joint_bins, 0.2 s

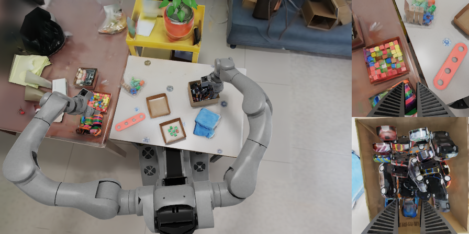R joints 20 -32 -139 -67 41 -17 58, 592 -281 45, 0 0 -100, 100 3 0, 44. L joints -61 74 156 -101 -74 58 -27, 488 416 151, 21 -14 -97, -54 -84 0, 23. Camera 31 -15 1329, 31 -1 -95, -8 -100 -1

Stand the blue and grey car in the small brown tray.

129 128 128 127 128 128 128 87 128 128 128 128 128 128 128 48
